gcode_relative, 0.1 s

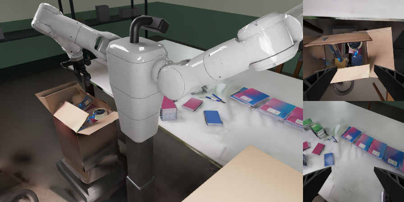R 459 -369 449, 50 31 -81, 52 -85 0, 89. L 22 588 135, 13 -1 -99, 4 -100 1, 90. Camera -534 -645 779, 58 63 -52, 74 -68 0

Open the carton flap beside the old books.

T1 G91 G1 X0.0 Y0.0 Z0.0 A0.0 B0.0 C0.0 S89.8
T2 G91 G1 X8.7 Y-2.9 Z-21.8 A0.4 B-1.5 C1.0 S89.8
